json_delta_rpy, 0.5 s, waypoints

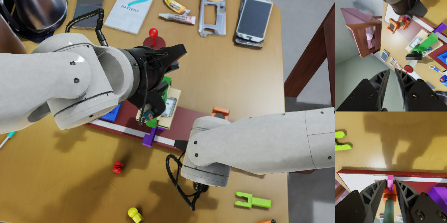R 355 -28 42, 31 -8 -95, 18 98 -2, 22. L 436 77 268, 58 -39 -72, -21 78 -59, 22. Camera 92 42 834, 40 4 -91, 11 -99 0

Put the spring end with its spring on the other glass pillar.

{"right": {"position": {"x": -20.4, "y": 37.4, "z": 24.5}, "rotation": {"roll": 6.4, "pitch": -0.7, "yaw": 2.0}, "grip": 0.41}, "left": {"position": {"x": 7.3, "y": 3.3, "z": 8.3}, "rotation": {"roll": -0.1, "pitch": -0.6, "yaw": 0.5}, "grip": 0.25}}
